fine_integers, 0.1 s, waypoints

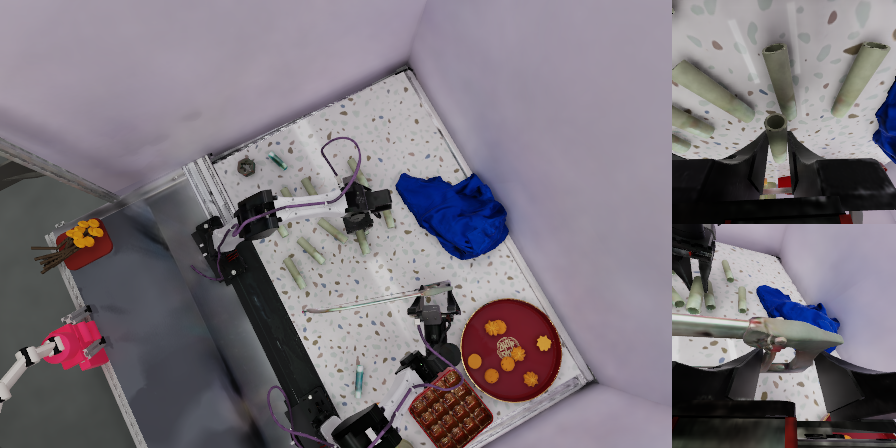R 462 -139 168, 52 85 -9, 81 -45 38, 71. L 389 123 66, 4 -2 -100, 96 -26 4, 25. Camera 219 -13 1434, 9 13 -99, 84 -54 0
46206,-13904,16848,-15644,-13352,-17836,7103,38856,12315,6595,24653,18865,270,2525

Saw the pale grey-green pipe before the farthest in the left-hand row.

46215,-13909,16837,-15704,-13354,-17811,3045,39298,6466,9150,24367,18130,1061,0
